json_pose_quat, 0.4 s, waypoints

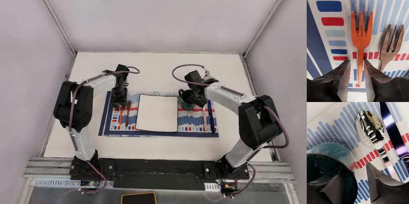R 334 -200 55, 43 -28 -86, -53 -85 1, 33. L 311 211 18, 6 4 -100, 1 -100 -4, 20. Camera -124 16 842, 50 2 -87, 2 -100 -1
{"right": {"position": [0.334, -0.200, 0.055], "rotation": [0.079, 0.927, -0.263, 0.256], "gripper": 0.033}, "left": {"position": [0.311, 0.211, 0.018], "rotation": [0.018, -0.999, -0.004, -0.028], "gripper": 0.020}}

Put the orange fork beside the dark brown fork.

{"right": {"position": [0.304, -0.221, 0.105], "rotation": [0.130, 0.927, -0.256, 0.241], "gripper": 0.034}, "left": {"position": [0.301, 0.211, 0.108], "rotation": [-0.003, -1.000, -0.002, -0.030], "gripper": 0.025}}
